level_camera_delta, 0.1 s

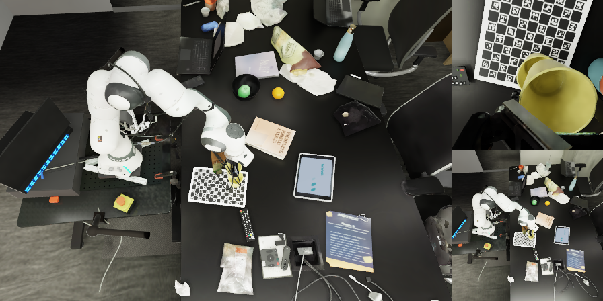R 32 1305 576, 1 100 -1, -12 2 99, 78. Camera 1495, 0 89 46, 100 0 0

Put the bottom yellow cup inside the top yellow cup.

R510515495502500501460
